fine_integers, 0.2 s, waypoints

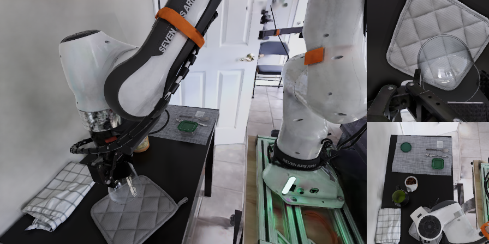R 451 226 158, 2 -1 -100, 3 100 -1, 73. Camera 165 511 541, 29 -80 -53, -95 -31 -4
45065,22637,15840,523,31259,-147,7322

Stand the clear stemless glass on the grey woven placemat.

44901,22911,16132,356,31409,-3,3358
